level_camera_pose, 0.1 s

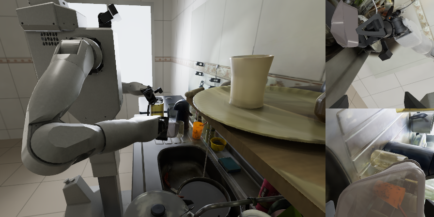R 6 444 851, 14 54 83, 10 -84 53, 86. L -79 338 1084, 23 16 -96, -42 -87 -24, 55. Camera 784, 0 34 94, 100 0 0
R502611463514554583510416553086 L480584521523516404458413476055

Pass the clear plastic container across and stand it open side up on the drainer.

R500608464516545588504411545082 L487583517522514403458412478056
